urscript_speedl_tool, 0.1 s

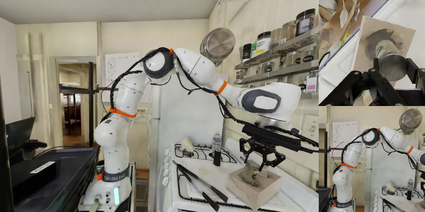R 420 271 419, -11 99 13, -63 -17 76, 44. Camera 483, 0 8 100, 100 -5 0

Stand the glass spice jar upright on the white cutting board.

speedl(in_tool([-0.009, 0.103, -0.103, 0.11, -0.02, -0.01]), a=5)
rq_move(244)
